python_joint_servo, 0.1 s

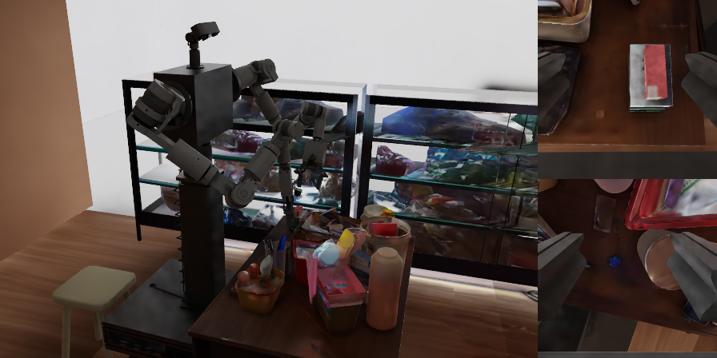R joints 146 -93 -116 -88 28 126 42, 363 -109 187, 12 1 -99, 27 -96 3, 55. L joints 70 72 -72 -116 -55 94 33, 332 245 182, -1 -54 -84, -100 1 0, 72. Camera 849 -1678 947, -32 88 -34, 94 34 0
right.servo_j([2.542, -1.618, -2.024, -1.531, 0.492, 2.191, 0.730])
right.gripper.move(0.055)
left.servo_j([1.226, 1.256, -1.264, -2.026, -0.965, 1.635, 0.575])
left.gripper.move(0.072)

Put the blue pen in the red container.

right.servo_j([2.541, -1.621, -2.038, -1.516, 0.500, 2.177, 0.688])
right.gripper.move(0.056)
left.gripper.move(0.074)
